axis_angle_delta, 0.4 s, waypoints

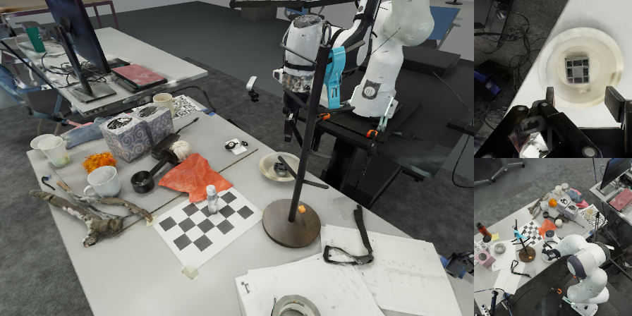R 451 -84 158, -1 0 -100, 89 45 -1, 59. Camera 1091 308 657, -55 -54 -64, -71 71 0

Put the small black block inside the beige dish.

position: 0.4 0.1 0.0; rotation: 0.48 -0.87 0.09 0.6
